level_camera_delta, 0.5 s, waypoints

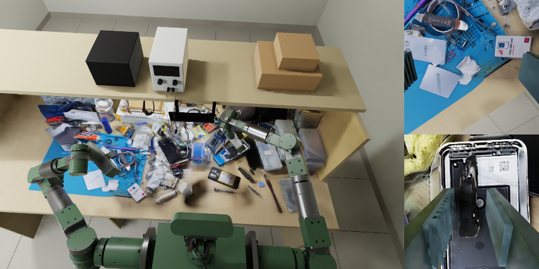R 236 1158 717, 37 90 23, 52 0 -86, 26. L -371 967 481, 5 96 27, 72 15 -68, 86. Camera 1195, 2 83 56, 100 -3 0

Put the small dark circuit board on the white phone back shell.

R506478491500499500497 L502499501
